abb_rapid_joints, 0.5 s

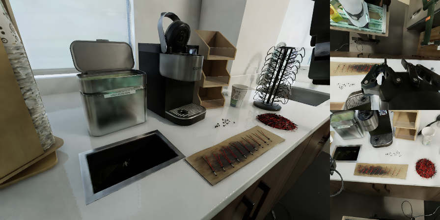R joints 12 -31 7 -135 21 96 10, 304 200 299, -22 23 -95, -5 97 25, 57. Camera 262 484 331, 74 -53 -42, -56 -83 4
MoveAbsJ [12.4,-31.2,7.3,-135.4,20.6,95.8,9.6], vmax, fine, tool0;
g_MoveTo 57.0;

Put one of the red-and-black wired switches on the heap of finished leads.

MoveAbsJ [6.6,-12.1,7.9,-132.9,6.4,118.8,9.1], vmax, fine, tool0;
g_MoveTo 21.6;
